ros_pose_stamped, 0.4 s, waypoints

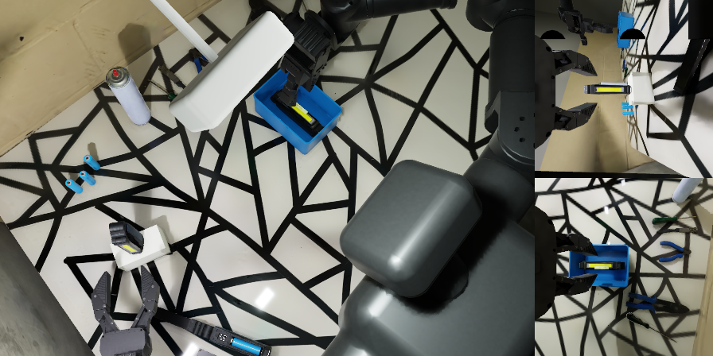R 405 -263 136, 0 1 -100, -9 -100 -1, 45. L 414 283 194, 72 -64 -26, 66 75 0, 66. Camera 130 190 1201, 18 -22 -96, -78 -63 0
right_pose: {position: {x: 0.4047, y: -0.2632, z: 0.1356}, orientation: {x: -0.999, y: 0.044, z: -0.002, w: 0.003}}
right_gripper: {position: 0.0451}
left_pose: {position: {x: 0.4135, y: 0.2831, z: 0.1940}, orientation: {x: 0.280, y: 0.743, z: -0.215, w: 0.569}}
left_gripper: {position: 0.0658}

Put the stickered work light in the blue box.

finished: true
